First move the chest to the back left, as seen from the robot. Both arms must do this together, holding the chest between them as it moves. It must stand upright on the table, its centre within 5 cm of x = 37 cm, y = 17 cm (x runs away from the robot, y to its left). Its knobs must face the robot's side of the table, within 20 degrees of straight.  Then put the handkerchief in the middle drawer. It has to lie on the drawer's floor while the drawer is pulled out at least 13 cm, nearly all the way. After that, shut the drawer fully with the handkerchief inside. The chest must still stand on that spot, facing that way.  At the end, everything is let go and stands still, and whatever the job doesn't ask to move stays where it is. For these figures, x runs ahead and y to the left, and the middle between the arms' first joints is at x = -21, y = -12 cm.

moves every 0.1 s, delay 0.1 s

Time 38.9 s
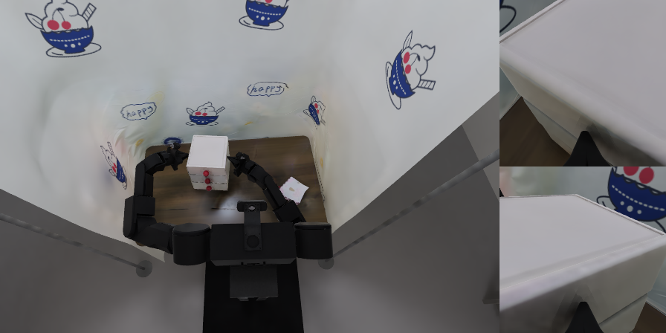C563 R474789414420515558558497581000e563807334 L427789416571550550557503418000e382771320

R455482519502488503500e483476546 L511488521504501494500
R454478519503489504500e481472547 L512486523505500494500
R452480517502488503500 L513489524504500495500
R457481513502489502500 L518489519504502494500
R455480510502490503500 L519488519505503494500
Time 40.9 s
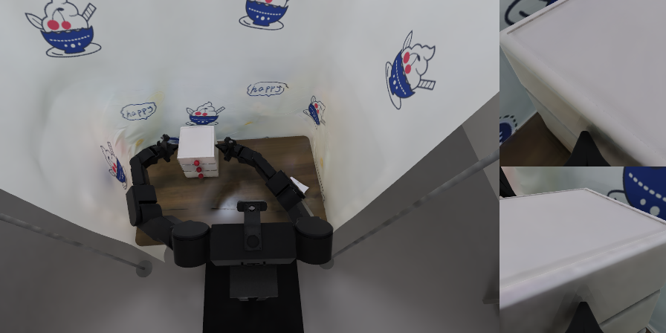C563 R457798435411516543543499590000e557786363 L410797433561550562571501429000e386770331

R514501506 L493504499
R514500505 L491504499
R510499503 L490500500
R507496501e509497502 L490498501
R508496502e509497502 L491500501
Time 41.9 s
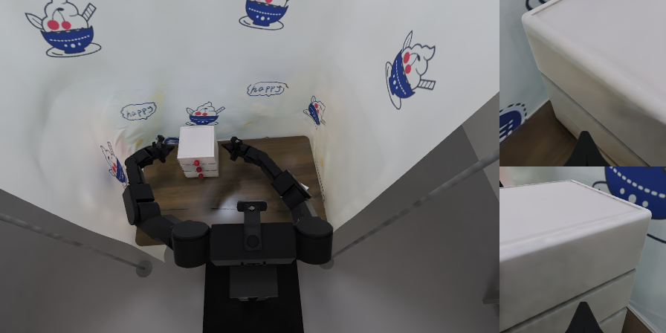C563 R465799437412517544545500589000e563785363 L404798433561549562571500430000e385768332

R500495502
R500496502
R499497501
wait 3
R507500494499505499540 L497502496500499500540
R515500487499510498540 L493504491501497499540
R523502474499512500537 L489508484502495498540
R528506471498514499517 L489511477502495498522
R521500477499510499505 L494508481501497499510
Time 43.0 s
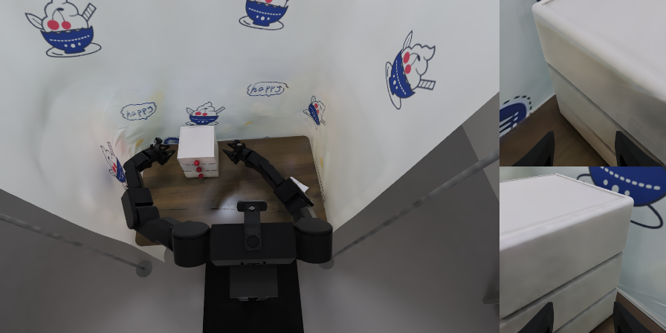C563 R471800432420521557558501581042e567793354 L400800430558547566575500434045e383770326

R519495478500510500500 L499504481502496499500
R524497480500514499500 L500503480504494498500
R519501480499510500500 L502507478502497500500
R520508479497511499500 L504506478501496499500
R528506482496516499500 L505500478503494498500
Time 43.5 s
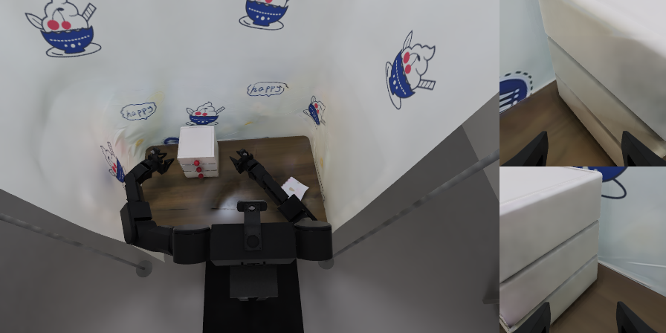C563 R482801423435525571574501567045e571803339 L398803422552543573581500442050e382775313

R517501484498509501500 L506503480
R516507483497509500500 L508506479501498499500
R526508486496515499500 L506499480504494498500
R527509478494517501500 L511505472503493498500
R525514475493517501500 L517510473502494498500
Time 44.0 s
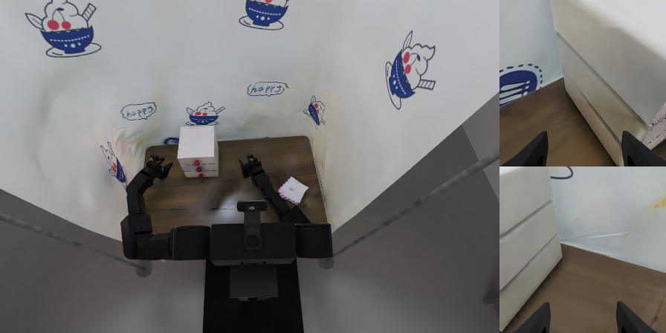C563 R495804417455531584589503546045e571808326 L397803413543539581588502452050e383780300

R523509479494517502500 L522505477503495497500
R524508481494517502500 L521504479503494497500
R525510482494517501500 L521504481504493498500
R525512481493517501500 L524505482504493498500
R524513482493517502500 L526504484503493497500
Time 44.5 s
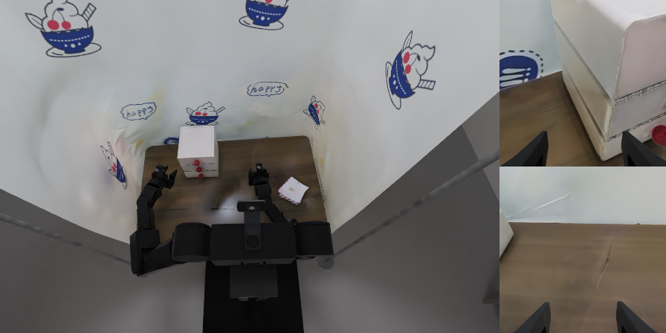C563 R510810408483541590599506516045e566813312 L404806405532534588594502465050e391788286

R525513482493517502500 L526503486503493497500
R526514482493518501500 L527503487503493498500
R526514482493518501500 L528504488503493498500
R525515482492517502500 L530504489503493498500
R526515482492518501500e493501491 L531503490503493497500
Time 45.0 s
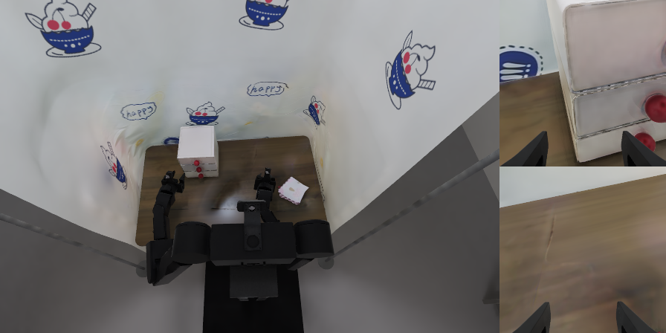C563 R522815401508550586599507486045e560815302 L412808401520530593598503478050e402798279

R527515482493518500500e496500495 L533503491504494497500
R524515484493516499500 L534505491503494497500
R523518484492515500500 L531506491502494497500
R518520484492513501500 L527504491502495497500
R516517486493511499500e502500500 L523503492502496497500
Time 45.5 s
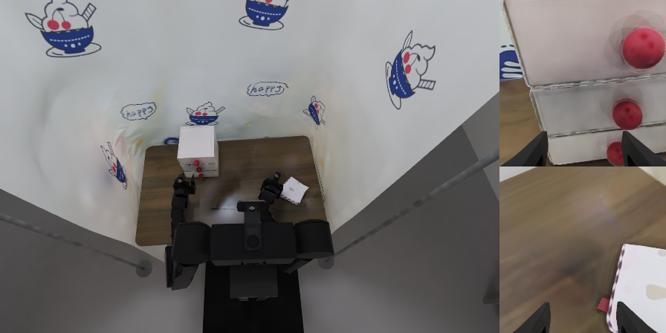C563 R537820393533560573589506454045e556815299 L424810399505524597600502494050e420807275

R509513491495507499500e509500506 L514502494
R507510497497503497500 L513503494500498498500
R508506498497504498500 L511503494
R509506497497505499500 L515503494500498498500
R509507497498505499500e507500507 L512503494
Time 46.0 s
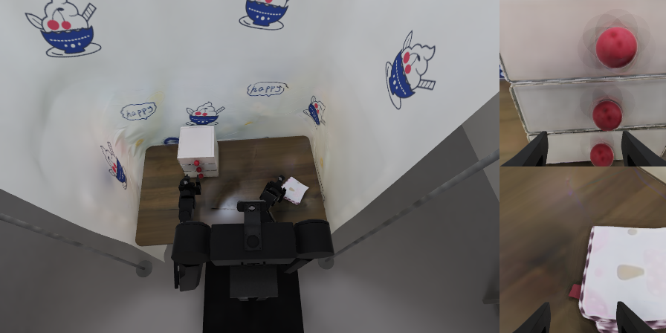C563 R542824389541565564583504444045e557815299 L429810399500522598600502500050e427809275

R507507497497505499500e507499508 L511502494501499498500
R507505500498503497500 L510503494501498499500
R507505499498503498500 L511505493
R506506498498503498500 L511503494499499498500
R503505499498502498500 L506502494
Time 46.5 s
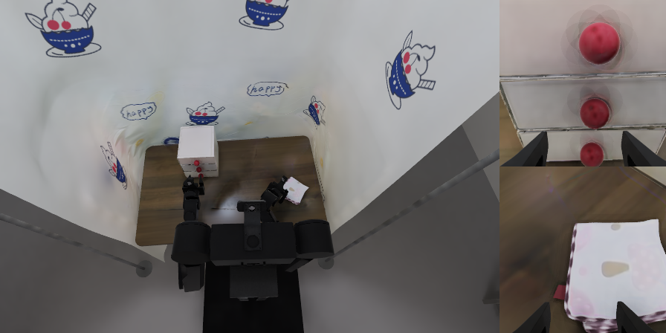C563 R545825387545566560578503438045e558815300 L432811398497520598600502503050e432810274

R503505499 L505501495
R501504499e503500503 L505502495
R500504499e502500503 L504502495
R501503502 L504502495
R501502502 L503502496
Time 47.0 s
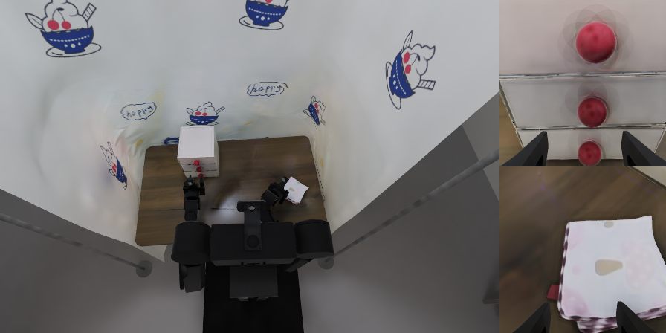C563 R546826386546567558577502436045e558815300 L433811398497520598600501503050e433811274

R501502501 L502501498
hold
hold
hold
hold
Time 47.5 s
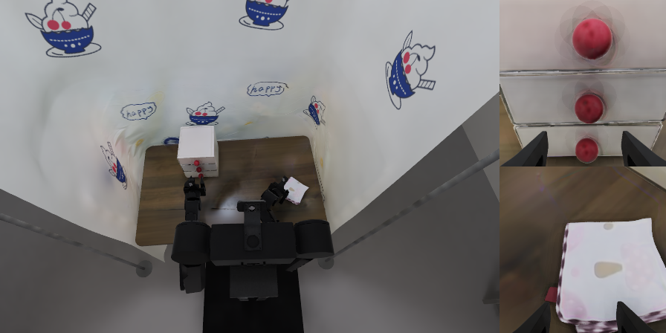C563 R547826387547567558577500436045e558815301 L434811397497521598600501503050e433811273

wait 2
R502507508498500502500 L501505506
R505515516496499503500 L502509513
R509520523495499503500 L502514520
R511522522495499503500 L501512523
R511520519495500502500 L500510521
R509511510497501501500 L500506513
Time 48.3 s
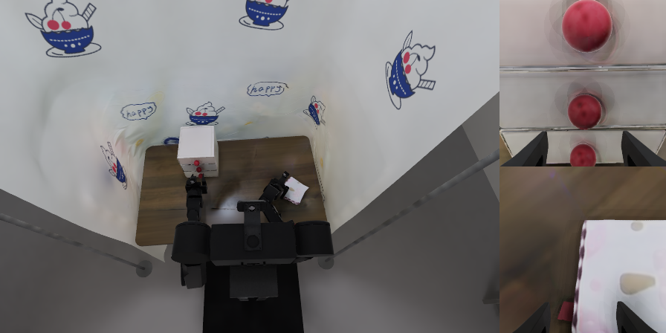C563 R547834395541573554579501439045e562814309 L435816402497521598600500503050e434812278

R506510507 L499504511
R504513506498500502500e507498508 L499502512
R506514506497500501500e508497509 L499501513
R508507507 L499500512
R501508502 L499500510
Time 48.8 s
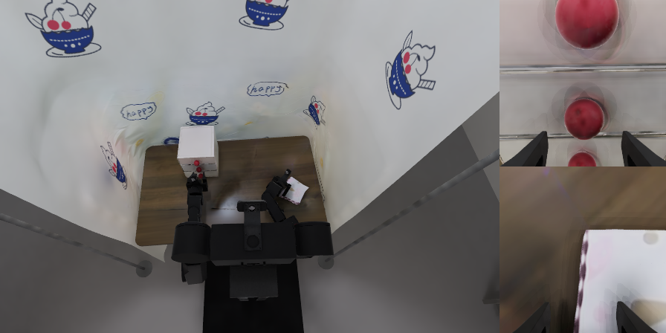C563 R551840400540576552579500439045e565813313 L435818406497521598600500503050e434812282

R499510500 L499500511
R499510500 L499500511
R499510500 L499499511
R499509500 L499500510
R499509499 L499499509
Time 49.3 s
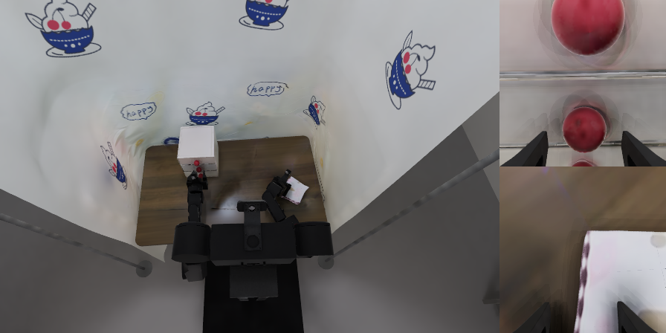C563 R552843401541574553579500439045e565813314 L435818409497521598600500503050e434813284

R498507497498501502500e500500502 L499499508
R497507496498501502500e501500502 L499498506
R498507496 L499499505
R498507496 L499499505
R498507496 L499498505
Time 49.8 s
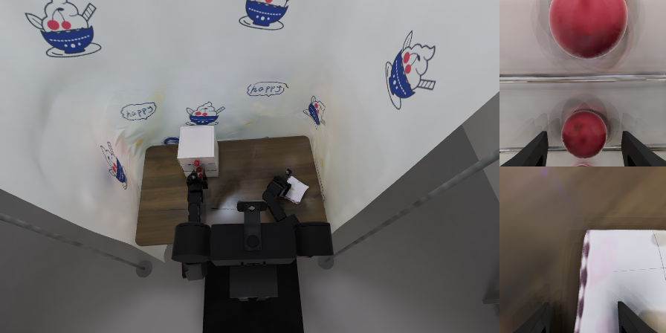C563 R552843402541575553579501438045e565813315 L435818410497521598600500503050e434813285

R498506496 L499498504
R498505497 L500499502
R499505497
R498505497
R498505497
R498505497498500501460 L500500501501500500460
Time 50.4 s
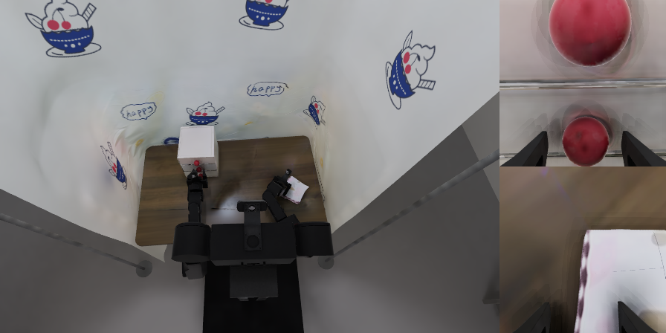C563 R552843402541575553579501438045e565813315 L434818411497521598600501503050e434813286

R498505497498500501460 L500500500501500500460
R498505497498500501469 L500501500499500500462
R500507494498501501488 L500501500499500500472
R501506494499501500491 L500500500500500500472
R499505494499500500491 L500500500500500500472
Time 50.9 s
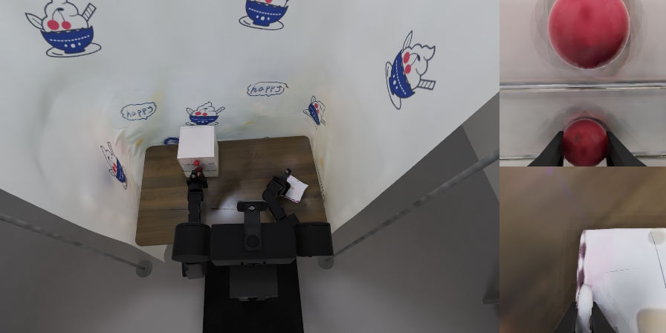C563 R551843403540575553579501439009e565813316 L434818411497520598600501503028e434813286

R500504495498500500491
R500504496
R500503497
R500503497
R500503498
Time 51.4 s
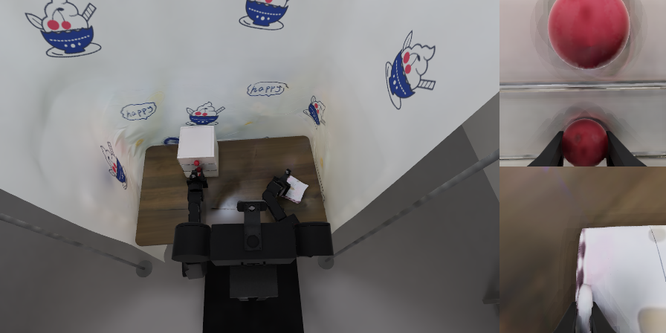C563 R551844402540576552579501439009e565813315 L434818411497520598600501503028e434813286

R500503498
R500502498
R500502498
R500502498
R500502498
R500502498
R495489497501496499492 L500500496
R489476496502492499492 L500500492
R484465498505489499492 L500500486
R483455504508489498492 L500501481
R482449508509489499492 L499501480
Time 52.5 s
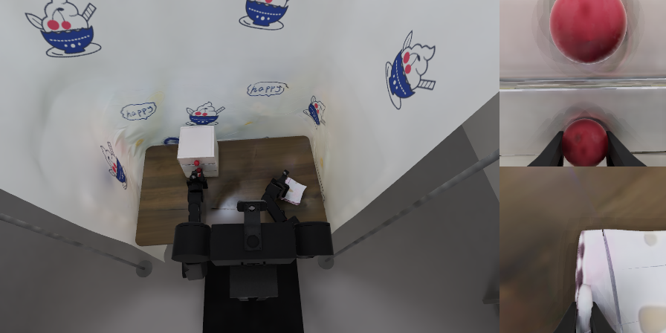C563 R548839398537576553584497446009e568813314 L435818409497520598600501503028e434813285

R487460508508492500492 L499501486
R488460509509490500492 L499501482
R484456508508486499492 L500501476
R485456508509487500492e505498503 L500501476
R482455510509485501492e505498504 L500502475
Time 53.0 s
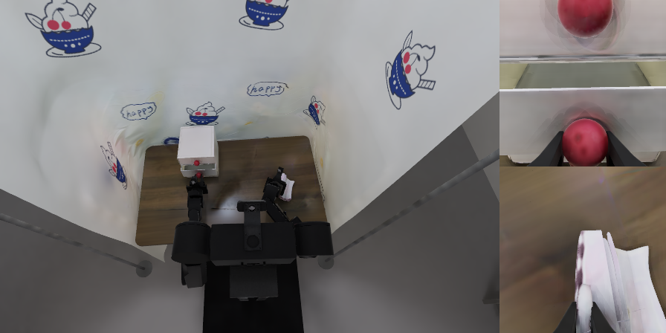C563 R540827397527573562593497463009e572812315 L435818401497520598600501503028e434812277

R479455508508483502492 L500500472
R478454508508481502492 L500502467
R480455509509480501492 L500501467
R479454511510480501492 L500500471
R478456510509480501492e512491518 L500501472
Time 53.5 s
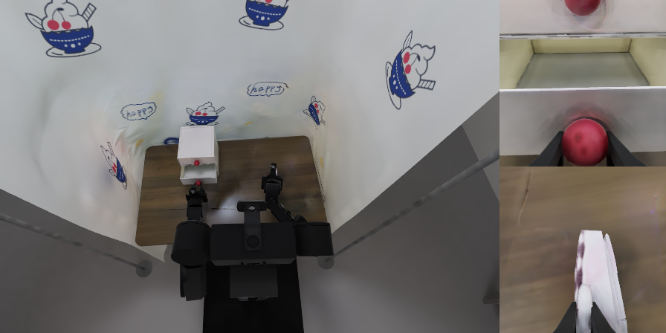C563 R530815398504572570600500494009e578810318 L436818390497520598600501503028e435809265

R478458509508480501492e511491519 L500501475
R479458508508482503492 L500501476
R480457509508482502492 L500501479
R478457509508481501492 L500501481
R473458507508480501492 L499500485
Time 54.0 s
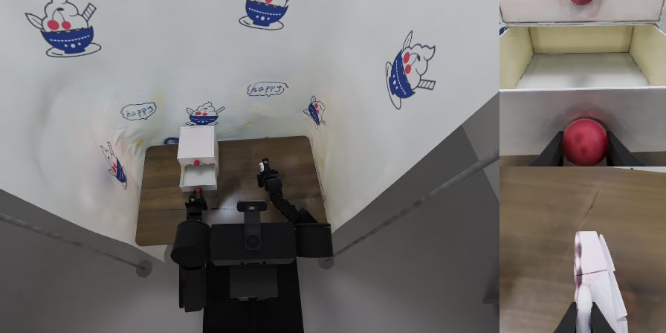C563 R519806399481570569597502524009e583806324 L436818381497520598600501503028e435806256

R473458505508480501492 L499501487
R471459504507480501492 L499500489
R471459505507480500492 L499501489
R469460504506481501492 L499501491
R469463504506482501492 L499501492
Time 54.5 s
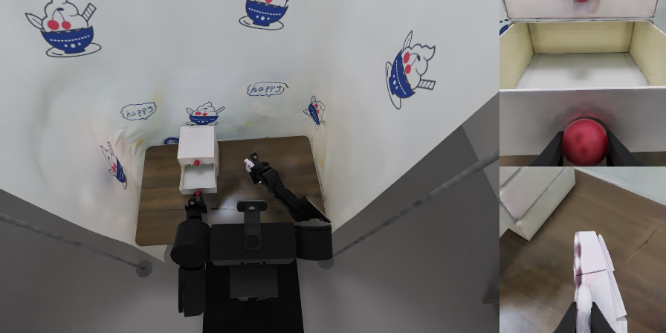C563 R503793399454567558580503560008e585799339 L436818377497520598600501503028e436804252

R479473504505489500492e501479531 L499500493
R476475504504489500492e498477533 L499501493
R470473501504484499492 L499501494
R478475505505489500492 L499501494
R473474504504488501492 L499501494
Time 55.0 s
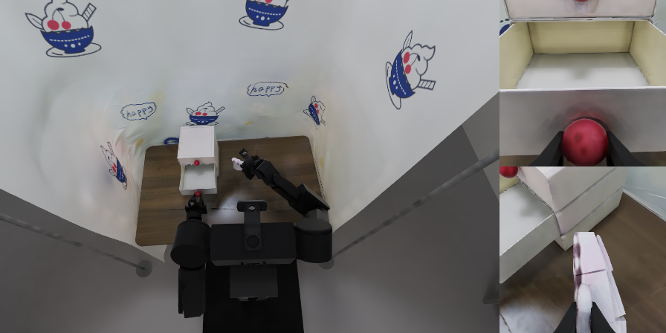C563 R491784399442567546563502577008e583790352 L436818376497520598600501503028e436803251

R466475499502484500492e488473533 L499501495
R471473504504488500492e490471534 L499501497
R472473505506488499492
R467479500503486499492
R465481500503487499492
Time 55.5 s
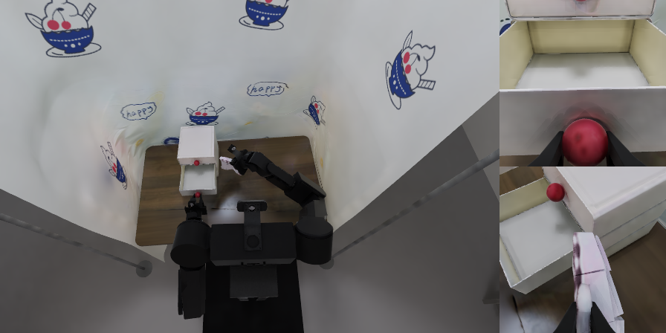C563 R480778398434567533546502589008e578782362 L436818375497520598600501503028e436803250

R465478502504488500492
R465482502503487499492e479469526
R461484501502487499492e476466527
R462485503504488498492
R460488502503489498492
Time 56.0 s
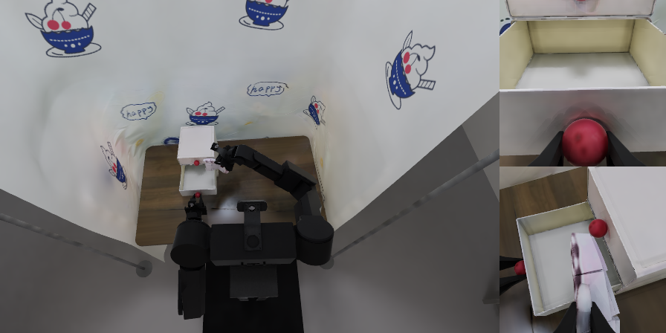C563 R460773397429569515523502597008e566771373 L436818375497520598600501503028e436803250

R459491500502489498492
R472490501503493499492
R474492502503493499492
R469495501503490498492e475471513
R461495502502490497492e466464514
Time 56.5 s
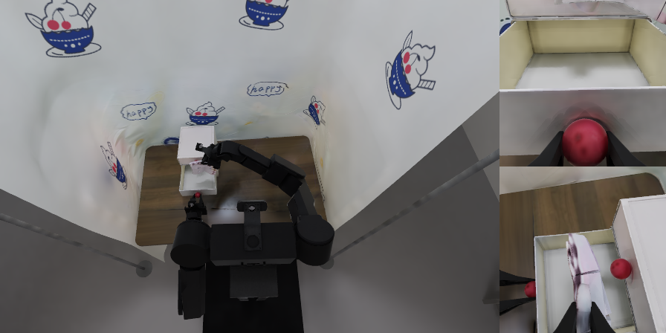C563 R447772396429570504508502600008e554764378 L436818375497520598600501503028e436803250

R473491501504493498492
R487508502503497499492
R496525502503498498492
R497532502502499497492
R497534498501499498492
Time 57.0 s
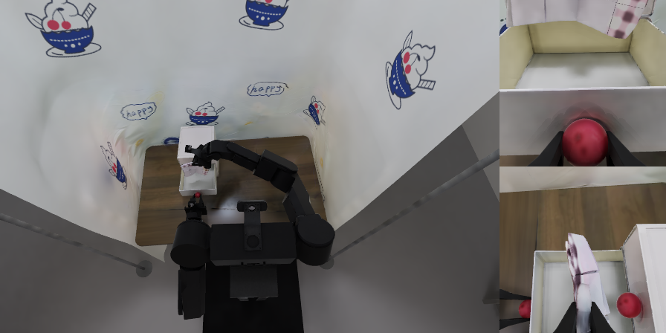C563 R435778396431572498498501600008e544758380 L436818375497520598600501503028e436803250

R498532498502499498492e499503499
R499530496502498498492e499502499
R501530492503498498492
R500530487
R501522486
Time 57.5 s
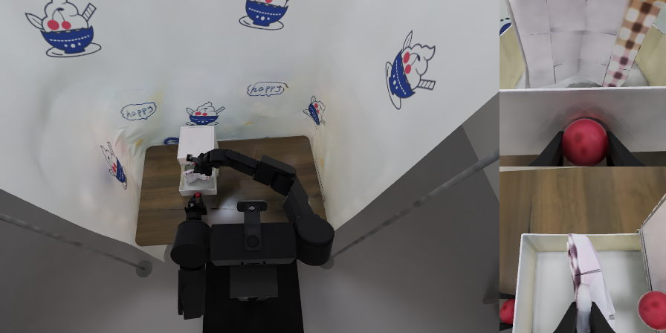C563 R434793395432573498498500600008e543762378 L436818375497520598600501503028e436803250

R502517487
R500512491503499500492
R500513487
R499507488502497501492
R499503491502497501492
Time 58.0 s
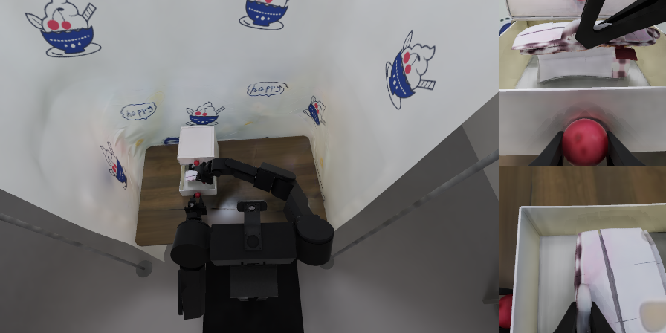C563 R435807390434575498499502600008e543769375 L436818375497520598600501503028e436803250

R499501495503498501492e503496503
R499504493503498501492e502497502
R501503494503498500492
R500499496502498501492
R499500494502498501492
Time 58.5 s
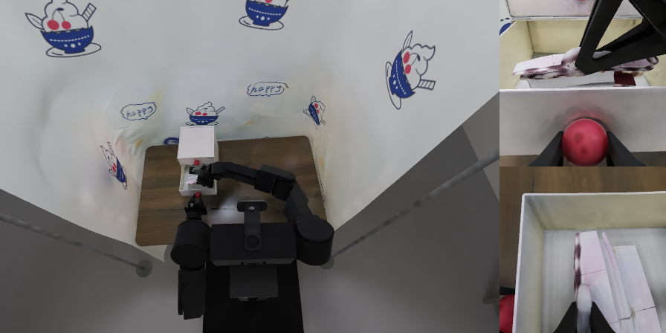C563 R435811387433574498499502600008e543770374 L436818375497520598600501503028e436803250

R500502495503498501492
R500502494503498501492
R501499496
R500496497
R499494498502498501492
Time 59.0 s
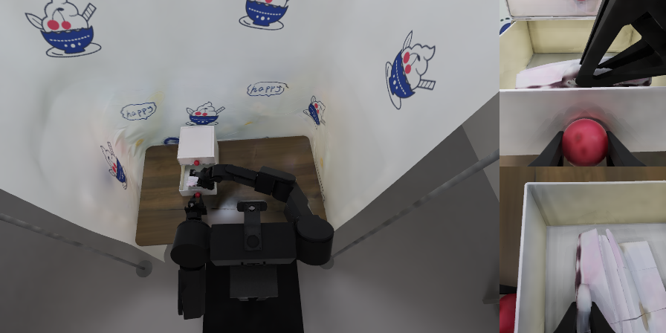C563 R435814386433574498499502600008e543771373 L436818375497520598600501503028e436803250

R499493498502498501492
R499493498502498501492
R499493499503498501492
R499494499502498501492
R499495499
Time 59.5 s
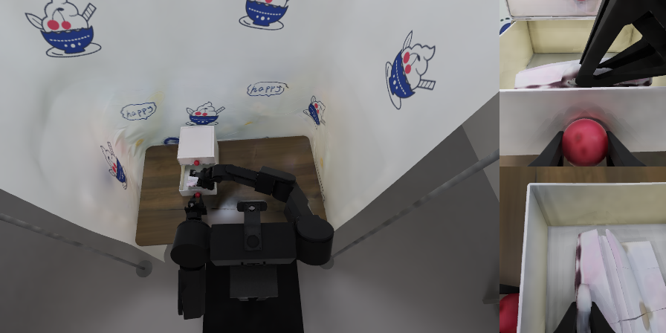C563 R435814386433574498498501600008e544771373 L436818375497520598600501503028e436803250

R500496500
R500497501
R500497502
R500499502
hold
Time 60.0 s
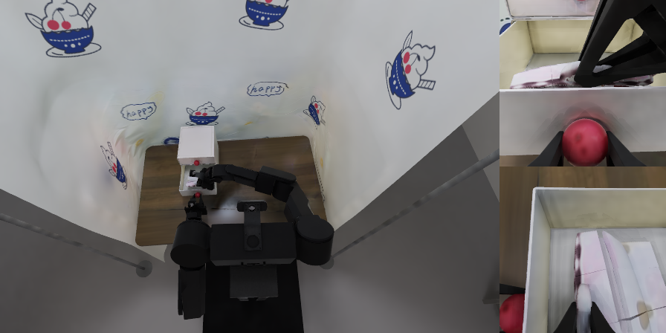C563 R435813385432574498497500600008e544771373 L436818375497520598600501503028e436803250

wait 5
R500499501500500500516
R500498501500500500516
R503492502500500500514
R506486503
R515470505
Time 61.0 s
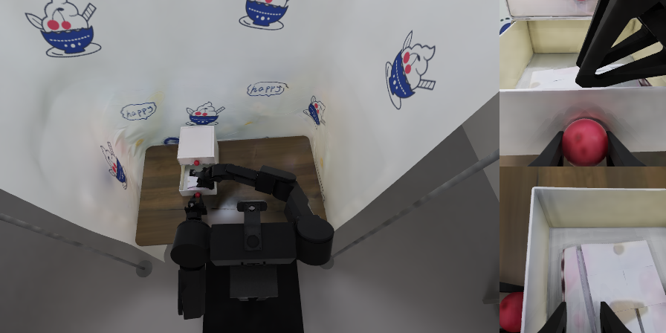C563 R436812386433575498497500600023e545770374 L436818375497520598600501503028e436803250

R521456505
R531449508502500502500
R538451508502500503500
R534469504
R524484503
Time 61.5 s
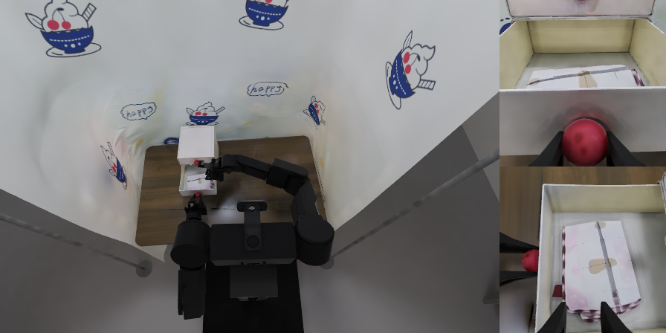C563 R450795390434575498497500600023e558765377 L436818375497520598600501503028e436803250

R515492498
R511492497
R510493499
R510494501
R508494500
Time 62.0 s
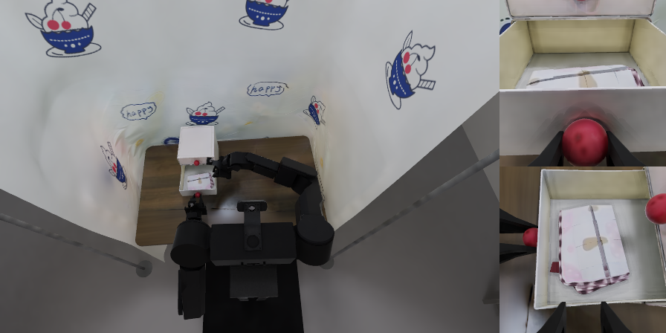C563 R458793391434575499498500600023e566764377 L436818375497520598600501503028e436803250

R506493499
R506494499
R507494500
R505494500
R502494500
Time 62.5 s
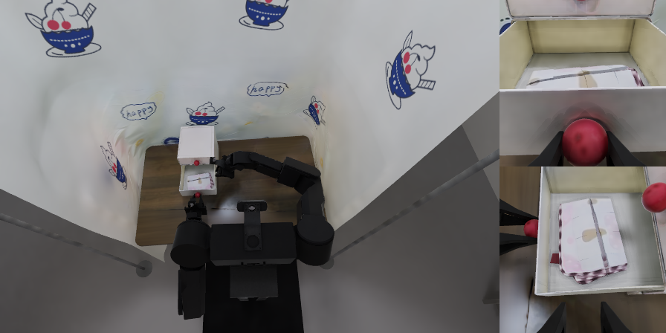C563 R462793391434575499498500600023e569763377 L436818375497520598600501503028e436803250

R500495499
R499495499
R499495499
R500496499
R500498499
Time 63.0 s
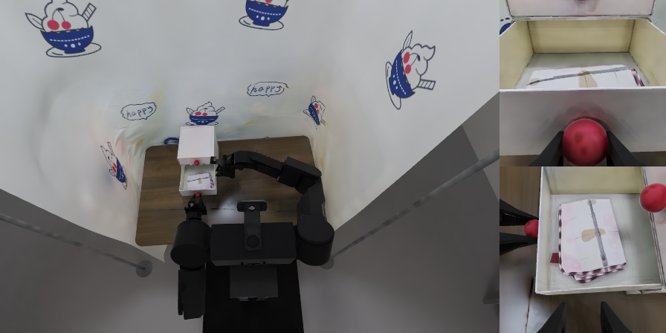C563 R462792391433574498497500600023e570763377 L436818375497520598600501503028e436803251

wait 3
L500500506
L500500513
L501501525
L501501534
L500501539
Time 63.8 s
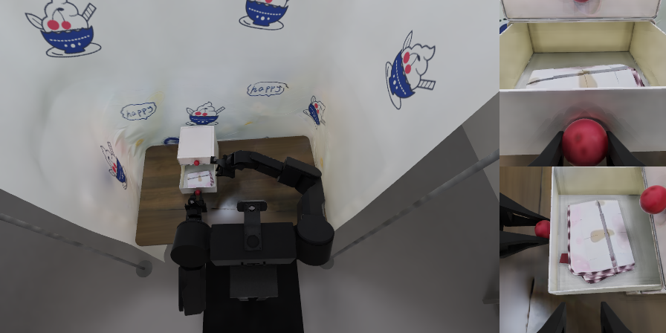C563 R462791391433574498497500600023e570763377 L436818380497521598600501503028e436805255

L499501541
L499500529
L499500529
L499500531
L499500528
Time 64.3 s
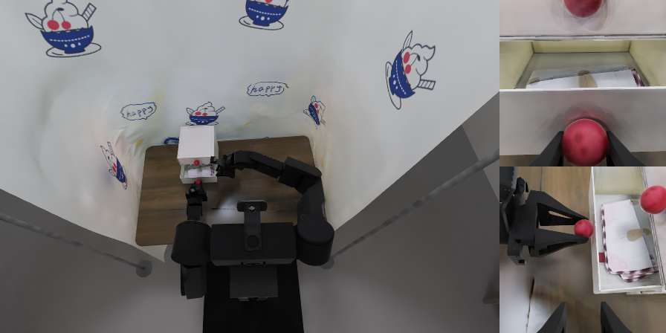C563 R462791391433574498497500600023e570763377 L435818392497521598600500503028e435810268

L500500523
L500500521
L500500524
L500500520
L500500515
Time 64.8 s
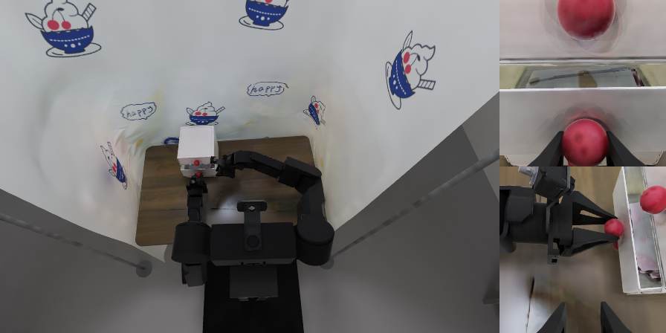C563 R462791391433574498497500600023e570763377 L435818404497520598600500503028e434812280

L500500513
L500500511
L500500511
L500500512
L500500511
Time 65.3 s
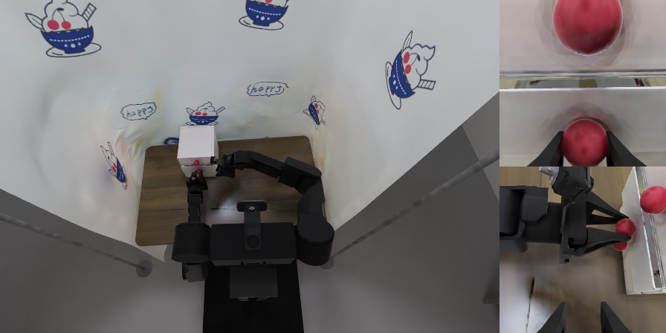C563 R462791391433574498497500600023e570763377 L435818408497520598600500503028e434813284

L500500509
L500500507
L500500506
L500500505
L500500505
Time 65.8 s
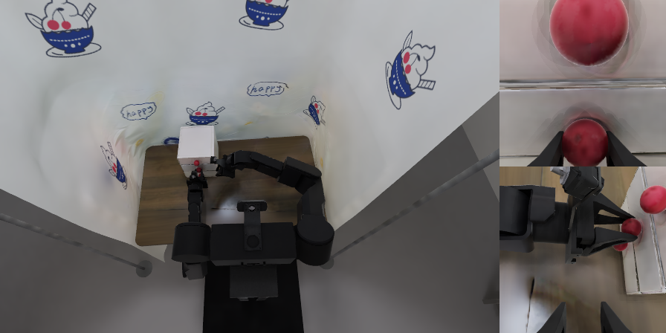C563 R462791391433574498497500600023e570763377 L435818410497520598600500503028e434813286

L500500504
L500500503
hold
hold
L500500501500500500520
L500500499500500500520
